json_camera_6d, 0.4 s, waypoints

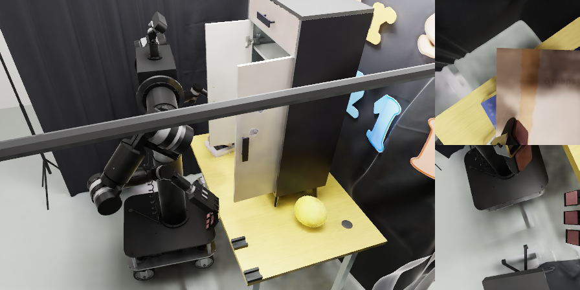R -111 318 1707, 17 5 98, 22 97 -9, 94, tips -32 88 163, 13 187 209, 9 213 185, 11 232 154. L 41 -172 2388, 5 95 -32, -70 -20 -68, 117, tips -34 -92 163, 55 -219 212, 49 -245 186, 49 -262 153. Base. Camera 1475, 0 -79 -62
{"right": {"position": [-0.111, 0.318, 1.707], "rotation": [0.959, -0.233, -0.159, 0.221, 0.971, -0.088], "gripper": 0.094, "thumb": [-0.032, 0.088, 0.163], "index": [0.013, 0.187, 0.209], "middle": [0.009, 0.213, 0.185], "ring": [0.011, 0.232, 0.154]}, "left": {"position": [0.041, -0.172, 2.388], "rotation": [0.711, -0.259, -0.654, -0.701, -0.197, -0.685], "gripper": 0.117, "thumb": [-0.034, -0.092, 0.163], "index": [0.055, -0.219, 0.212], "middle": [0.049, -0.245, 0.186], "ring": [0.049, -0.262, 0.153]}, "base": [0.000, 0.000, 0.000]}

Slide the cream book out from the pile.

{"right": {"position": [-0.110, 0.318, 1.708], "rotation": [0.959, -0.233, -0.159, 0.221, 0.971, -0.088], "gripper": 0.094, "thumb": [-0.033, 0.088, 0.163], "index": [0.013, 0.187, 0.208], "middle": [0.010, 0.214, 0.185], "ring": [0.011, 0.232, 0.154]}, "left": {"position": [0.003, -0.173, 2.388], "rotation": [0.773, -0.360, -0.523, -0.592, -0.111, -0.798], "gripper": 0.118, "thumb": [-0.034, -0.092, 0.163], "index": [0.056, -0.219, 0.212], "middle": [0.050, -0.245, 0.186], "ring": [0.049, -0.262, 0.153]}, "base": [0.000, 0.000, 0.001]}
